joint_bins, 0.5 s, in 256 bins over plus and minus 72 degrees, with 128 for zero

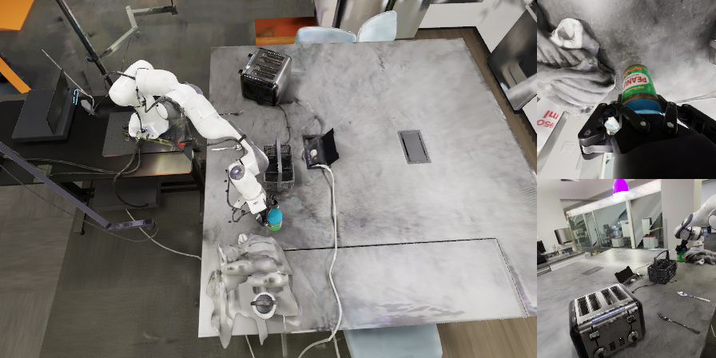R joints -32 64 -23 -61 43 149 -34, 616 -639 123, 40 -29 -87, 60 80 1, 76. Camera 551 -1101 1447, 4 45 -89, 100 -9 0

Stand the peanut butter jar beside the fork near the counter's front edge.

128 127 128 128 128 128 128 105
